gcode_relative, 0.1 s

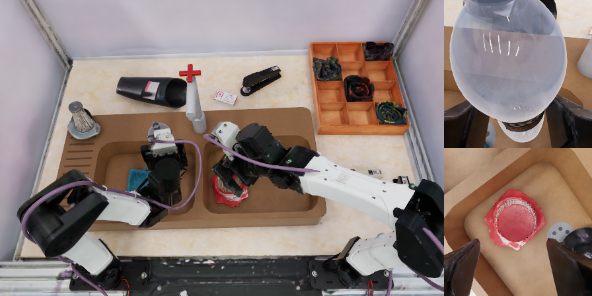R 230 -22 138, 41 58 -71, 82 -57 0, 76. L 330 169 109, 97 19 -12, 19 -98 -2, 56. Camera -167 -31 964, 49 4 -87, 0 -100 -5

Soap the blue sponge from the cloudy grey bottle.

T1 G91 G1 X0.0 Y0.0 Z0.0 A0.0 B0.0 C0.0 S77.3
T2 G91 G1 X0.0 Y0.0 Z0.0 A0.0 B0.0 C0.0 S49.1
